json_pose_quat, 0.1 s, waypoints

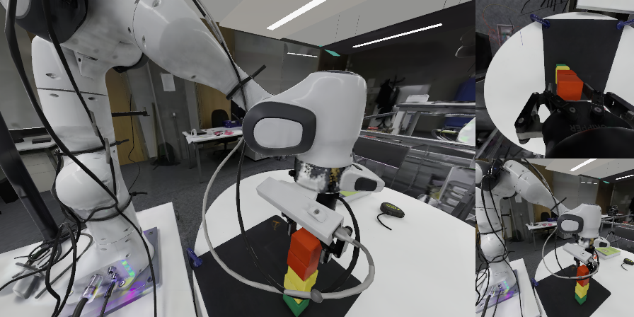R 417 -342 225, 0 -1 -100, -8 100 -1, 74. Camera 174 -492 540, 42 83 -37, 88 -46 -3
{"arm": {"position": [0.417, -0.342, 0.225], "rotation": [0.000, 0.041, -0.999, 0.004], "gripper": 0.074}}

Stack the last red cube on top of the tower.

{"arm": {"position": [0.417, -0.344, 0.264], "rotation": [0.000, 0.043, -0.999, 0.002], "gripper": 0.087}}
